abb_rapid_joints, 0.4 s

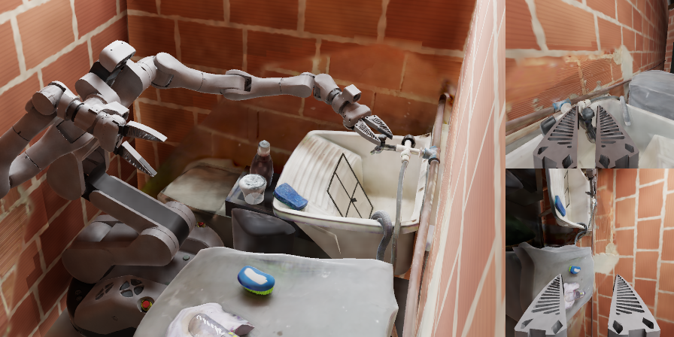R joints -99 -46 124 -167 28 -38 70, 328 -344 292, 94 -2 -35, 35 -3 94, 119. L joints -10 35 31 -52 -32 13 -43, 866 199 150, 78 -61 -16, -63 -76 -16, 42. Camera 983 -1406 1088, -28 78 -56, 94 34 0
T_ROB_R: MoveAbsJ [-99.5,-46.1,124.1,-167.5,28.0,-37.5,70.0], vmax, fine, tool0;
T_ROB_R: g_MoveTo 118.9;
T_ROB_L: MoveAbsJ [-9.7,35.4,30.6,-52.0,-31.8,13.1,-43.2], vmax, fine, tool0;
T_ROB_L: g_MoveTo 42.4;

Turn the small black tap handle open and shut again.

T_ROB_L: MoveAbsJ [-9.8,35.5,30.7,-51.8,-31.7,12.9,-43.4], vmax, fine, tool0;
T_ROB_L: g_MoveTo 33.3;
